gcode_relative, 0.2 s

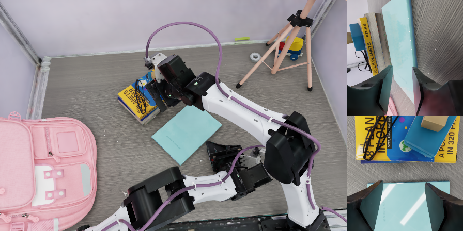R 428 52 143, 54 41 -74, 61 -80 0, 64. L 276 -88 45, 90 6 -43, -41 -17 -89, 27. Camera -30 49 897, 46 -2 -89, -8 -100 -2

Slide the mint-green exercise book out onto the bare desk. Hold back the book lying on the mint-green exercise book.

T1 G91 G1 X0.0 Y0.0 Z0.0 A0.0 B0.0 C0.0 S62.4
T2 G91 G1 X-0.2 Y0.1 Z-1.3 A0.3 B0.1 C0.0 S27.7
